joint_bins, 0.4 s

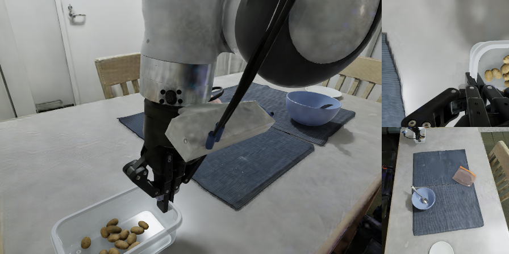R joints 14 29 24 -130 -23 159 54, 409 362 42, -1 9 -100, 1 100 9, 5. Camera 186 514 314, 67 -59 -46, -64 -77 5

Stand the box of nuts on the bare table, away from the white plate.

128 129 128 129 128 129 128 91
